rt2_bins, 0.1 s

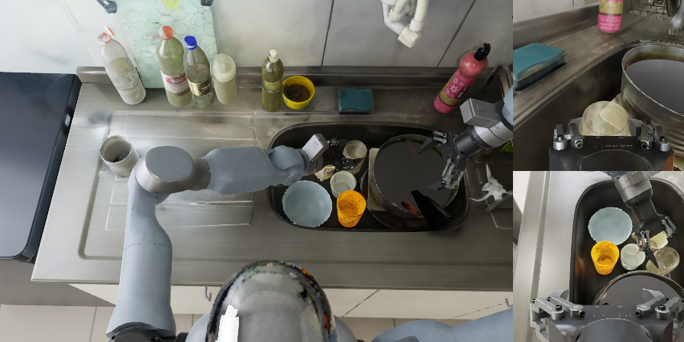R 443 -355 316, -6 40 -92, 100 0 -6, 102. L 610 -248 117, 44 -74 -51, -86 -51 0, 64. Camera -1 3 1209, 44 4 -90, 4 -100 -3

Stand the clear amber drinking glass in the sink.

0 128 128 128 128 128 128 0 128 128 127 128 127 128 147
